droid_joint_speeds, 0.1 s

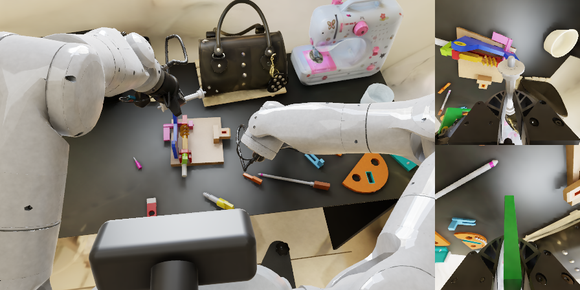R joints 7 -47 -37 -107 -28 29 62, 480 -231 98, 48 -28 -83, 63 77 11, 10. L joints -30 -102 89 -73 49 3 32, 569 25 150, 30 -36 -88, 92 36 16, 14. Camera 0 -27 856, 51 -4 -86, -7 -100 0

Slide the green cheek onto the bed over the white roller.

[0.00, 0.00, 0.00, 0.00, 0.00, 0.00, 0.00, 1.00, 0.80, -0.11, 0.12, 1.00, 0.49, 0.55, 0.16, 1.00]
